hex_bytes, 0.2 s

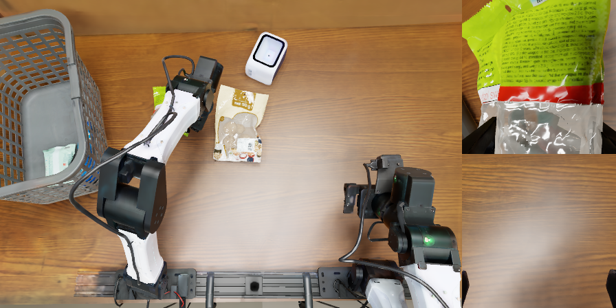R 291 761 176, -1 83 56, 100 0 2, 99. L -163 805 391, -41 86 30, 82 49 -29, 61. Camera 904, -3 95 33, 100 3 0

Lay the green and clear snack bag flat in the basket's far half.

8008008008008008000877FC806807800800800757
